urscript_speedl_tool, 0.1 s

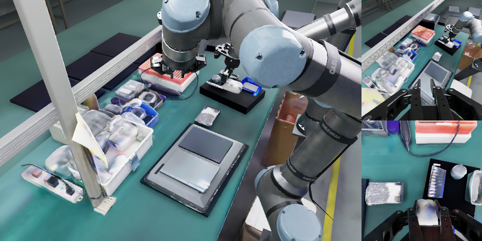R 222 794 1219, -17 98 12, 47 -3 88, 42. L -12 393 646, -6 78 62, 100 0 9, 26. Camera 936, 0 66 76, 100 1 0

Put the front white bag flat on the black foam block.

speedl(in_tool([-0.012, 0.012, 0.005, -0.01, -0.01, 0.07]), a=5) # right
rq_move(248) # right
speedl(in_tool([0.000, 0.000, 0.000, 0.00, 0.00, 0.00]), a=5) # left
rq_move(180) # left
